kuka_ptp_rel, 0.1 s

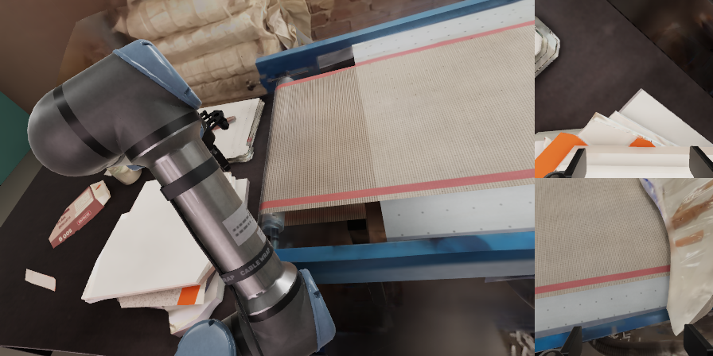R joints -73 -53 -112 -79 81 15, 369 -377 614, 47 -3 -88, -1 -100 3, 88. L joints -49 -125 -96 -49 89 79, 575 623 188, 2 -1 -100, -62 -79 0, 87. Camera -7 5 899, 53 44 -73, 26 -90 -35

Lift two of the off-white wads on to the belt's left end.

L: PTP_REL {A1 0.00, A2 0.08, A3 -0.09, A4 0.11, A5 0.00, A6 0.04}
